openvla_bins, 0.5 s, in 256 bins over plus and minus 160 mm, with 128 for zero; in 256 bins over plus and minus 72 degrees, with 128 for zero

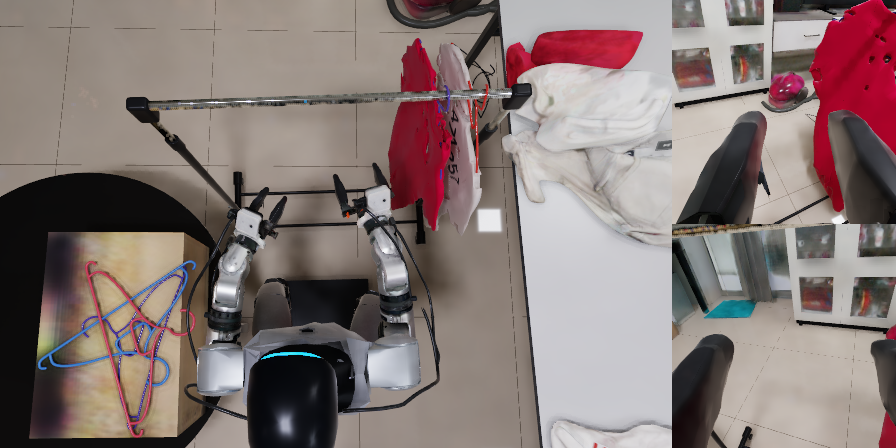R 44 -104 1005, -34 -89 32, 94 -29 20, 77. L -133 -58 1033, 41 -84 35, 91 40 -11, 32. Camera 1863, 3 -18 -98

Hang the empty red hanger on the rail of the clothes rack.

128 128 128 128 128 128 255 64 204 154 119 120 123 80
